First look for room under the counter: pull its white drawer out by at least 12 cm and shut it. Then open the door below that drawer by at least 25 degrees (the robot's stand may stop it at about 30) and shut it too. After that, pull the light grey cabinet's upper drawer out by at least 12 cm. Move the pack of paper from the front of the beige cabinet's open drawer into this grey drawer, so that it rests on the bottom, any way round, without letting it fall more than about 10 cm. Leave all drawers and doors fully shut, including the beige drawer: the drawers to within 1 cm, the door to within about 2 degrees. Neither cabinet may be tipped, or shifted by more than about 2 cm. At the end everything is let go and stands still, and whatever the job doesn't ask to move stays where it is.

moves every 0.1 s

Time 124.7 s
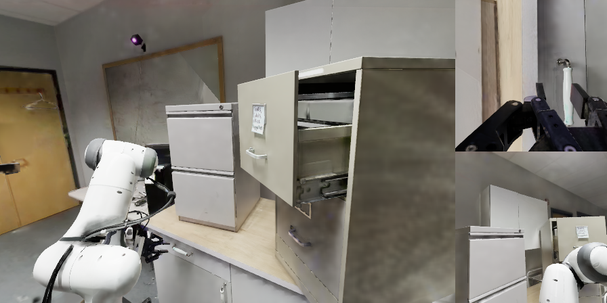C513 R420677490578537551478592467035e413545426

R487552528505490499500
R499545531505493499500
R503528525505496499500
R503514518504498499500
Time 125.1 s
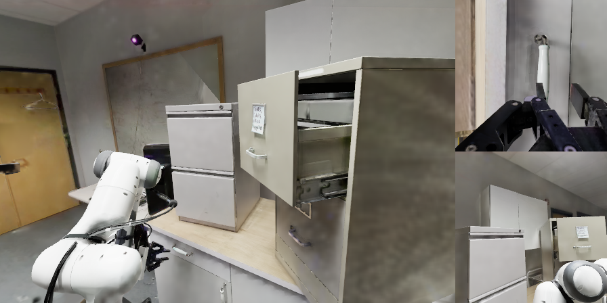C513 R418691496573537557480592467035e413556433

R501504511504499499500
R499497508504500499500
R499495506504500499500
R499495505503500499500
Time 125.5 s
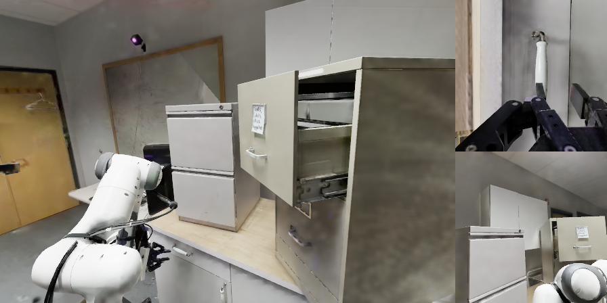C513 R418692497573536558480592468035e413558434

R500496504
R501498502
hold
hold
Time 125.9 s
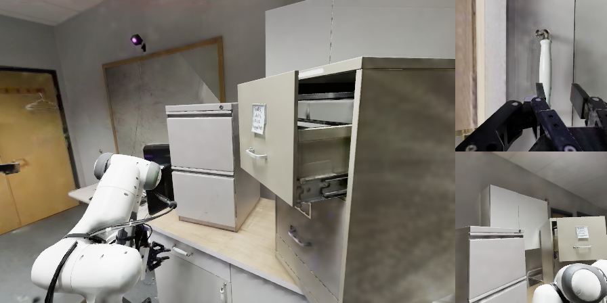C513 R418691498573535559480593470035e412558435

hold
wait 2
R512504510501500499500
R524508520502501499500
R532511525
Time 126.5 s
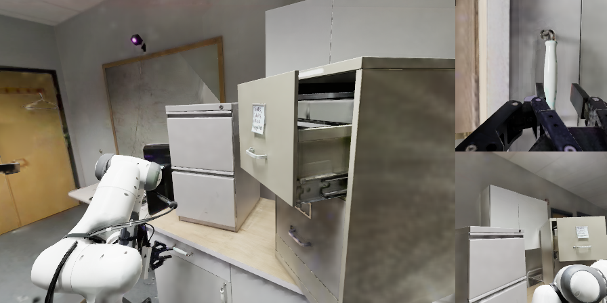C513 R422691501574532560482594471035e413559435

R534515526501502499500
R529517523
R524519521
R514516514497500503500
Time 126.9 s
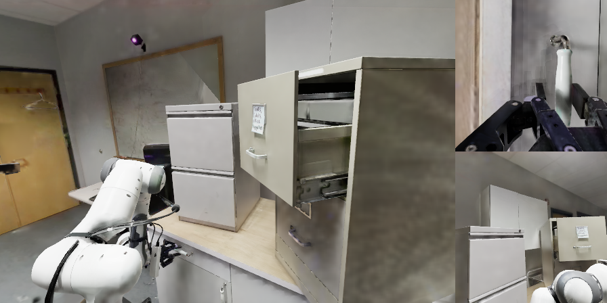C513 R431693508575528559484595474035e415564437

R507512509497500503500
R502508504497500503500
R499506502497500503500
R499506501497500503465
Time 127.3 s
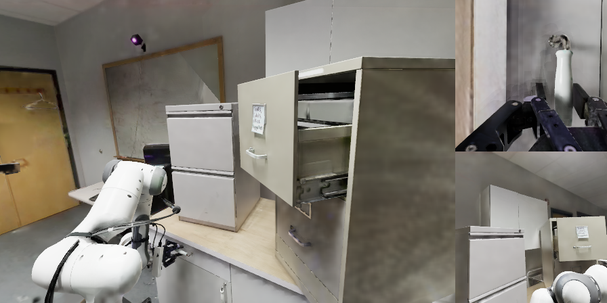C513 R433694509575528559484595475035e416565438

R499506501497499503465
R500504501497500502467
R501502501497500501478
R501500501498500500487
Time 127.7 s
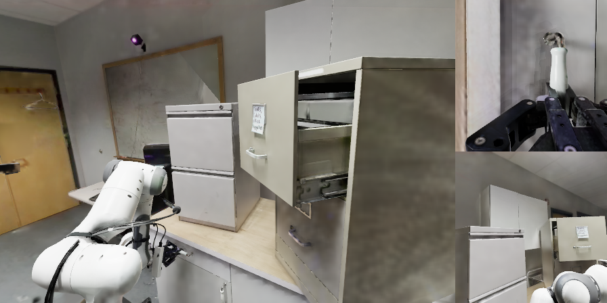C513 R432696509575531559482595473013e416565437

R501500501498500500487
R501500501498500500487
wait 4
R496501493496500502490
R490501485494500503490
R480502469490500506490
R470502454486500509490
R460503438482500511490
R453503427480499512490
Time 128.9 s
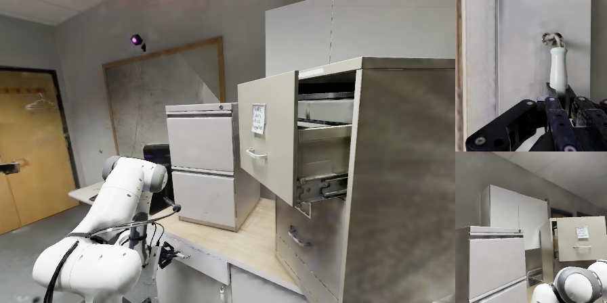C513 R427696502573539555477591466012e417560435

R451504424480499513490
R451504424480499513490
R454504429482499512490
R458504434485498510490
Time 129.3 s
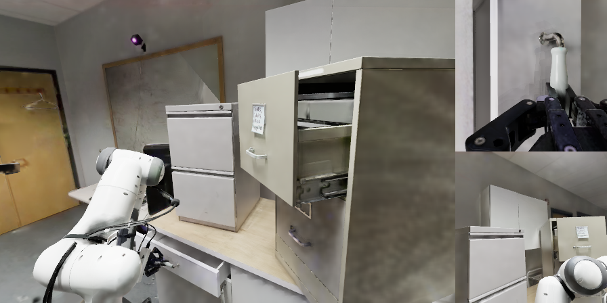C513 R418696488570552549469584455013e416553432

R469504450489498507490
R478504464492499505490
R489503479493500504490
R496503490495500504490
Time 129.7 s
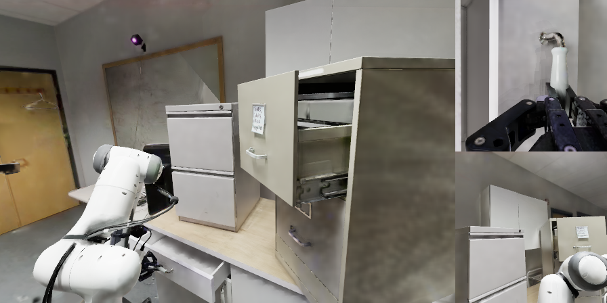C513 R412696479567558547467580450013e415550430

R497503491495500503490
R497503491495500503490
R497503491495500502490
R497503491496500502490
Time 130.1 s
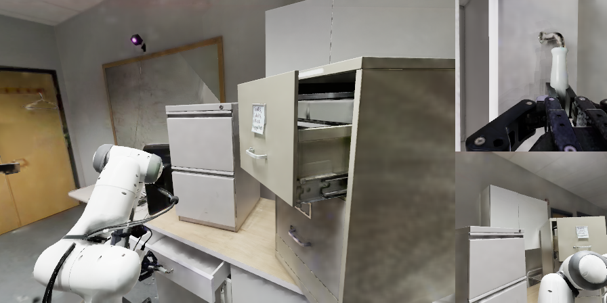C513 R412696479566558547466579449013e416550429

R497503491496500502490
R497503491496500502490
R497503491496500502490
R497503491496500502490
R497503491496500502490
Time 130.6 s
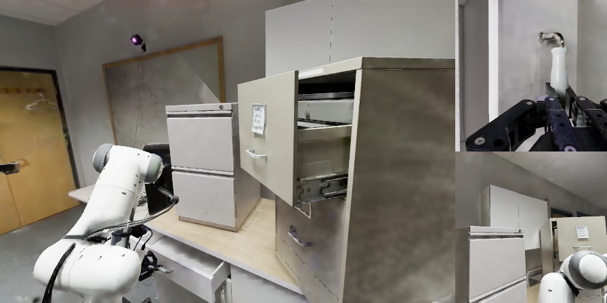C513 R412696479566559547466579449013e416550429

R497503491496500501490
R497503491496500501490
R497503491497500501490
R497503491497500501490
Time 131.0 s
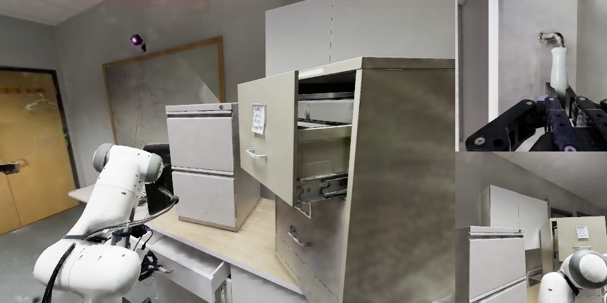C513 R412696479566560546466578448013e416549429

R497503491
R497503492
R498503492
R498503492
R504503501500500500490
R509503510502500498490
R520502527505500496490
R531501543508500494490
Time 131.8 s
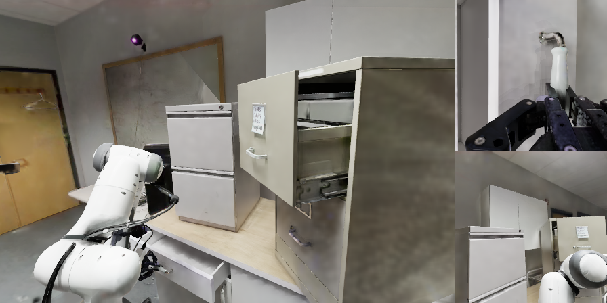C513 R412696480565560546465578448013e416549429

R541501559512500492490
R548500569514500490490
R548500568515501489490
R544500563515501489490
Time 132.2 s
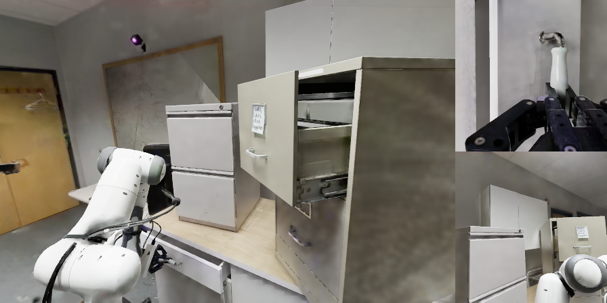C513 R422696494568554551469583454013e418553431

R535500550513501490490
R528500540512501490490
R522500531510501492490
R518500526509500492490
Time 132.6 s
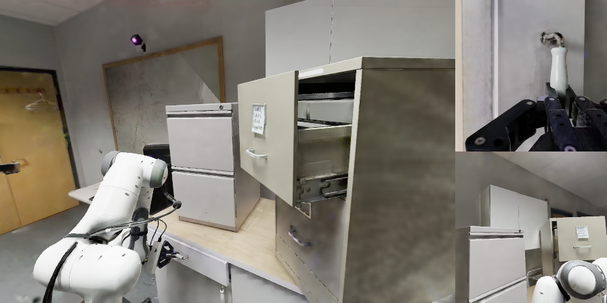C513 R428696503570548553472587458013e419556433

R517500523509500493490
R516500523509500494490
R517500523509500494490
R517500524509500494490
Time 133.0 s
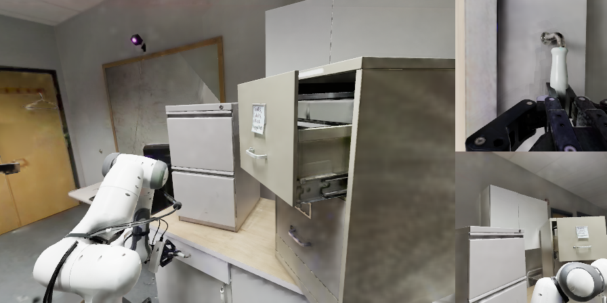C513 R430696506571546554474588460013e419558434

R515500521508500494490
R513500518508500495490
R508500511507500495514
R504500505507500495505
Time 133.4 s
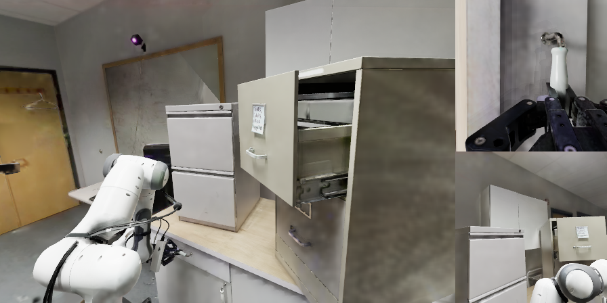C513 R431696507571545554474588461016e419559435

R504500505507500495515
R504498506507500495508
R504497507507501497509
R505494508507501496500
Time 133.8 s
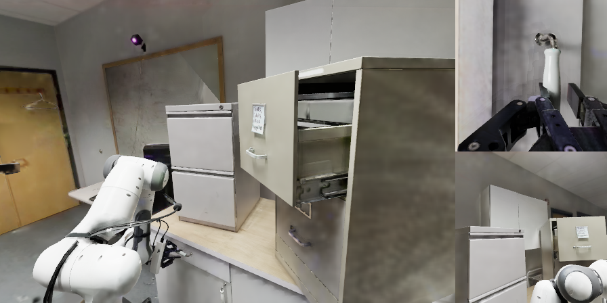C513 R430698506571544554476588460028e418560435

R506494509507501497500
R506494509507501497500
R505493509507500496500
R503494507506500497500
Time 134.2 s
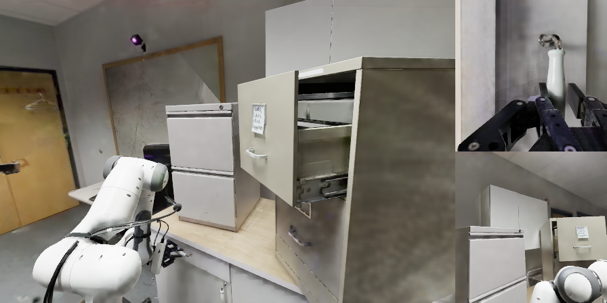C513 R432697508573541555477590464028e418561436

R501496505504500498500
R500497503
R492491497499499499500
R484486491497498500500
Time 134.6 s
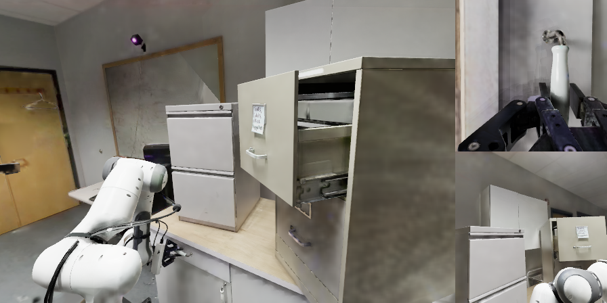C513 R431697509573538557478592466028e417561436

R480482480493497499505
R480478470488496498505
R491476458481494495508
R502475451475491493500
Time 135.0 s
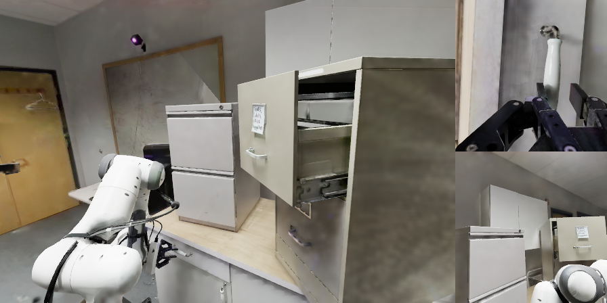C513 R425694504571541557483589457035e415558434

R516479446470488492508
R526483444466487491500
R537487444465485490507
R543491445465484490500
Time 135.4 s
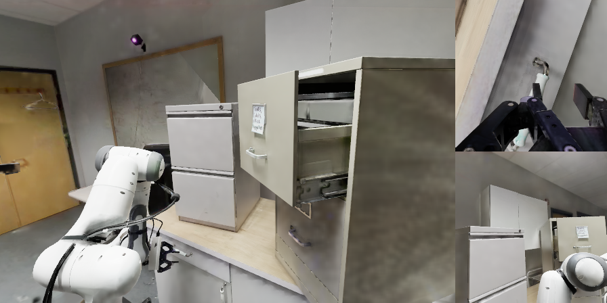C513 R432692491569549552499573432043e418549428

R545494448465481490506
R546497451466480490500
R547501452467478490505
R547504453468478490500
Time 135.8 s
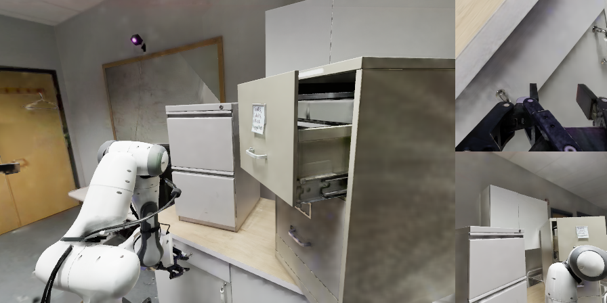C513 R447694479567557549522547415049e424543423

R548510454469477491500
R548514455469476491500
R548520459471476492500
R548526463473477492500
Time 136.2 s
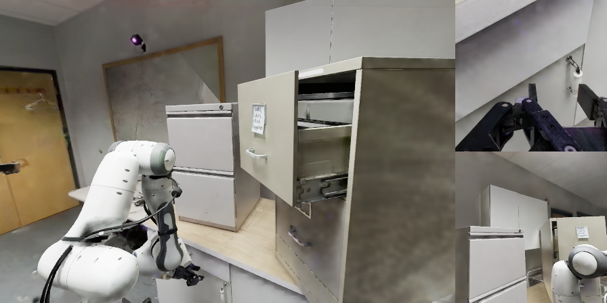C513 R464699469563562548547519414050e431543421

R544533474478481494500
R539540483481484496500
R523534491486490499500
R510525496490494501500
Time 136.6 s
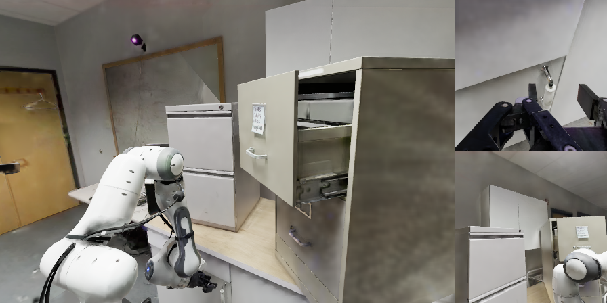C513 R477707464560564547560503420050e437548423

R500515497493497502500
R495508497495498502500
R495504495496498502500
R495503495496499503500
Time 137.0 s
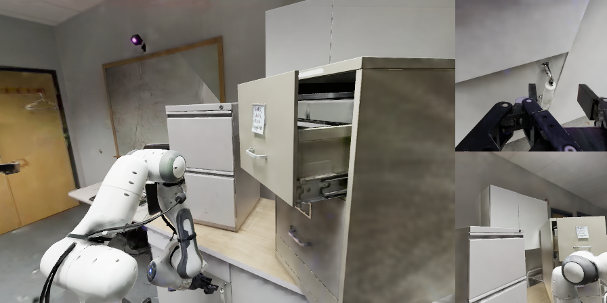C513 R477710464559566547561501421050e438551425

R496502495497499502500
R498500497
R500498498
R500498499
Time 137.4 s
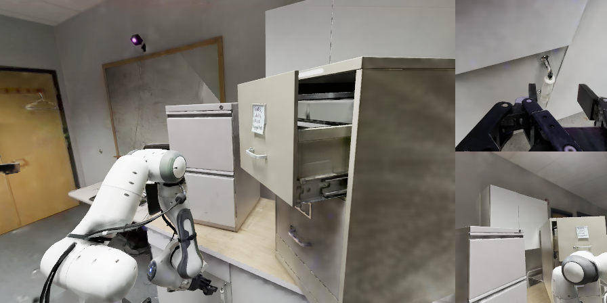C513 R476710463558568545562500421050e439551425

R500497500
R500497501
R500497501
R500497501
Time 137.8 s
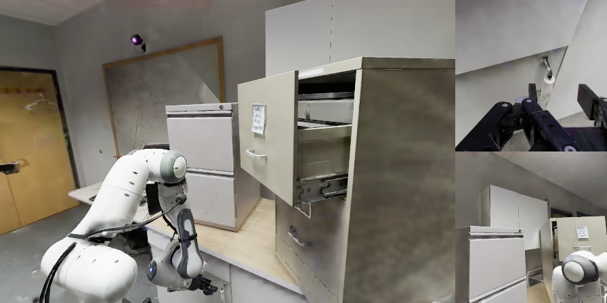C513 R476710463558568545562500421050e439551424

R499498500
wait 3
R500499498
R510510504
R519520511499499500500
R526528515
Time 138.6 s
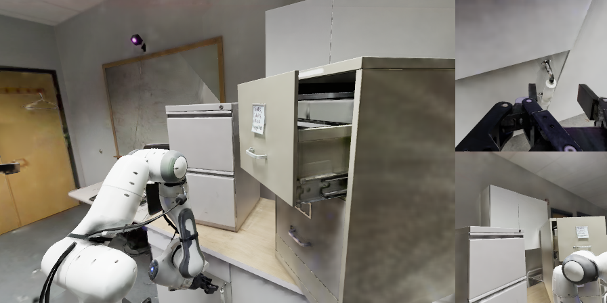C513 R478710465558567546562501422050e440551424

R530535517
R528539516
R524539515
R515533511
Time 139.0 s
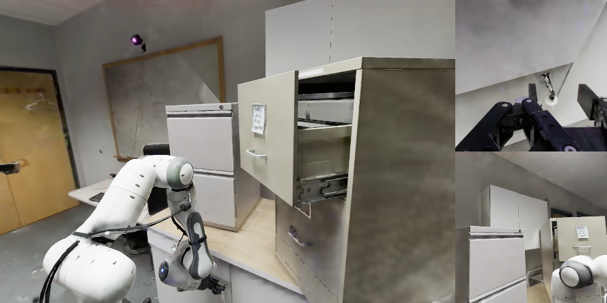C513 R485716469558567546562500422050e444557426

R509525507
R504519504
R503514503
R503512502499500500460
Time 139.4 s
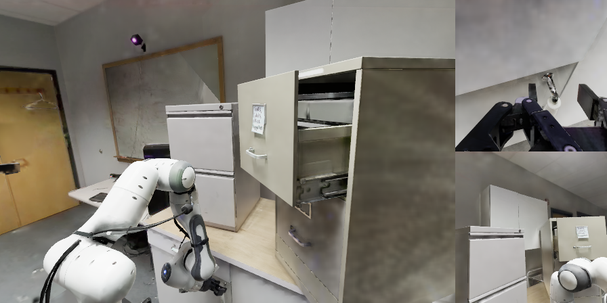C513 R486719470558568546562500422050e446560428

R503511502499500500460
R502510501499500500460
R502508500500500499463
R500505500500500499472
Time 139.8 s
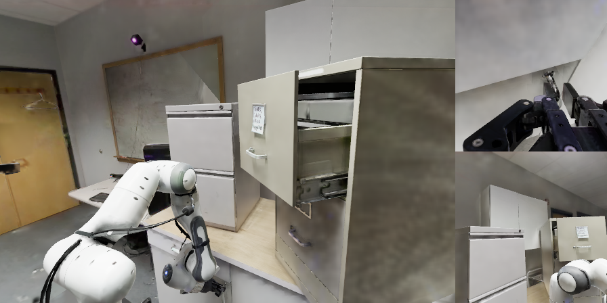C513 R487721471557568546563500422016e446562429

R500502500500500499482
R501501499500501500486
R501501499500501500486
R501501499500501500486
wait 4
R498501494499502502490
R494502489497503504490
R486502480495506507490
R479502470492508511490
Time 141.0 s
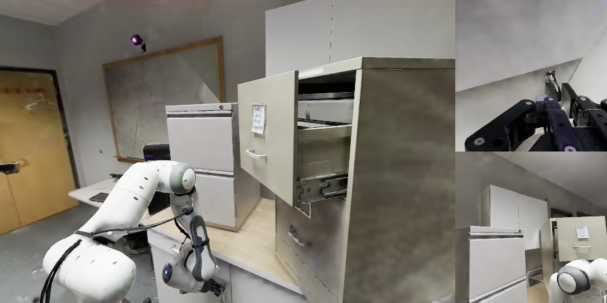C513 R486721470557570544562500421014e445562429

R467502458488510516490
R458502448486511520490
R447503440484512524490
R440503435483512527490
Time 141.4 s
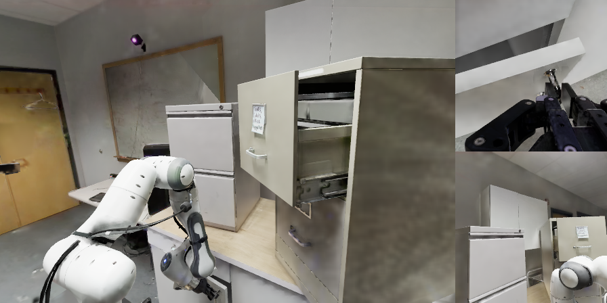C513 R477722460547583530553500415014e445557426

R434503435482510529490
R431503437483508530490
R429502441483506530490
R428502444484503530490
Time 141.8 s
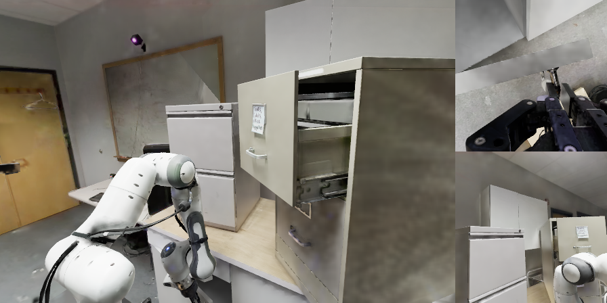C513 R462722445526596513545500411012e447554423

R431502451485501528490
R434502456486499527490
R442502464488499523490
R450502471490498520490
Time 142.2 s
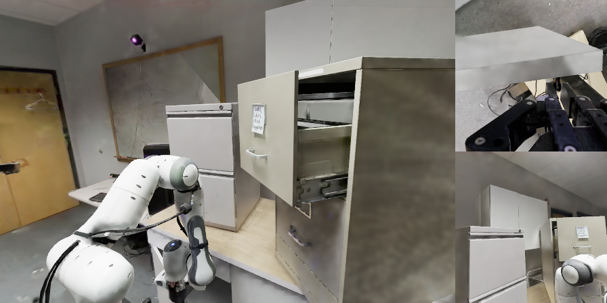C513 R442722431497600497543499410013e450557423

R462502479493498516490
R471502484495498513490
R482502490497498508490
R489502494499498505490
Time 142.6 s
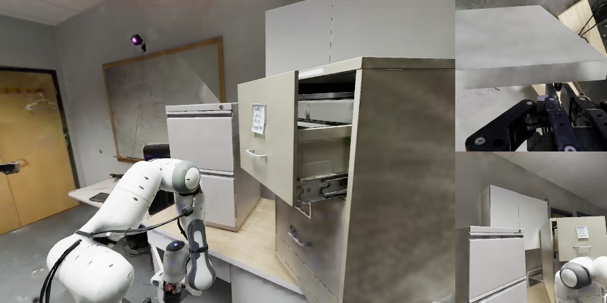C513 R434722427485599492542499409013e451560424

R494502497500498503490
R496502498500498502490
R497502498500498502539
R497502498500498502539
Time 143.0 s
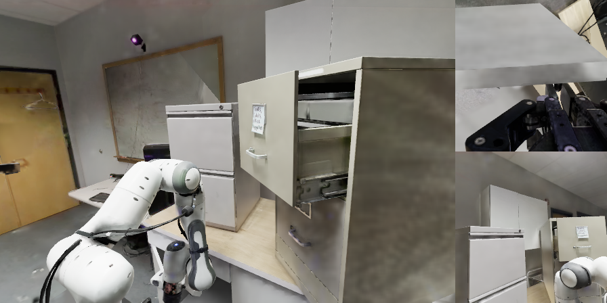C513 R433722427484598491543499410017e451560425

R497502498500498502539
R498500499500499501530
R499497502501500501520
R499494504501500500511
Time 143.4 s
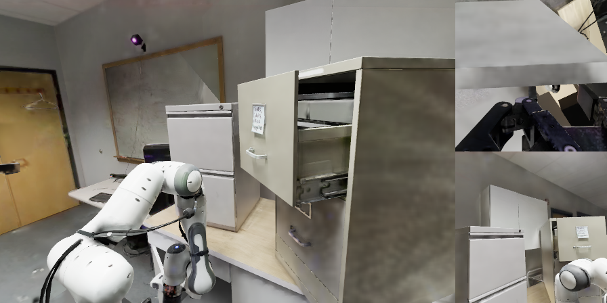C513 R433724425483598490544499410050e452562425

R499494504
R500494503
R500494502
R501495502
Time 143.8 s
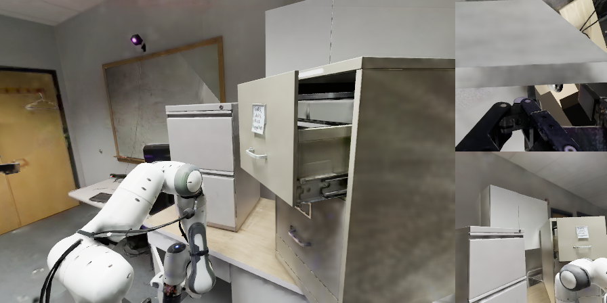C513 R433723426483598491544499410052e452562425

R501495501
R500496499
R499497498
R499499497
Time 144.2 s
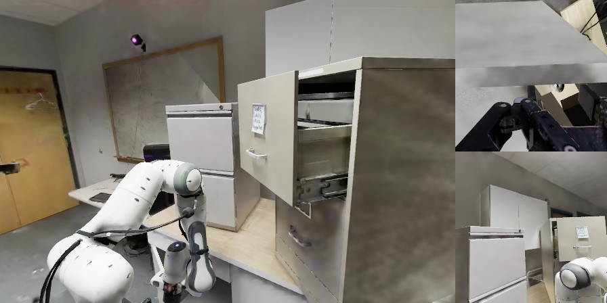C513 R433722427483598491544500410052e452561424

R499500497
hold
hold
hold
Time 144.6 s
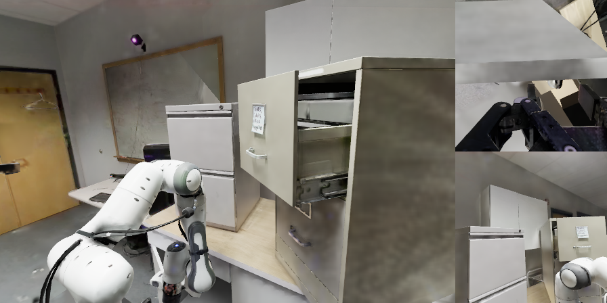C513 R432722426483598491545500410052e452561424

hold
hold
hold
hold
R502501500
R502501500
R502501500
R502501500
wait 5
R507501504502498498500
